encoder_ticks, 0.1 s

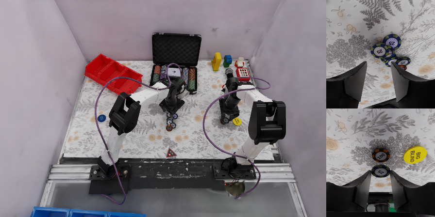R joints 0 99 65 -53 0 1, 276 -304 51, 7 0 -100, -1 -100 0, 38. L joints -43 125 102 -55 0 0, 319 9 47, 14 -13 -98, -68 -73 0, 50. Camera -184 24 935, 51 2 -86, 0 -100 -2
2052,3171,2784,1449,2046,2054,38,1557,3474,3207,1419,2047,2048,50

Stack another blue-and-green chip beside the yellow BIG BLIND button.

2052,3201,2775,1493,2045,2051,27,1560,3495,3208,1445,2054,2049,50
